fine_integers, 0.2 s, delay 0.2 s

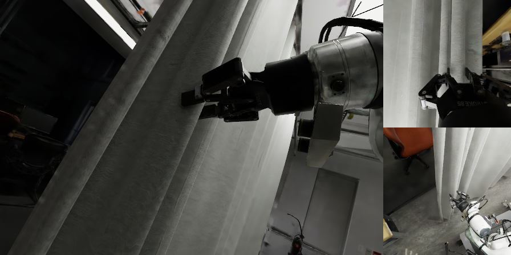R 453 232 559, 90 13 -41, -15 99 -2, 49. Camera 247 456 462, 64 -74 20, -74 -54 39
45305,23246,55921,-1608,19844,786,4882

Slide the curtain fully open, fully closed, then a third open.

45073,24698,56139,-1392,20026,930,921
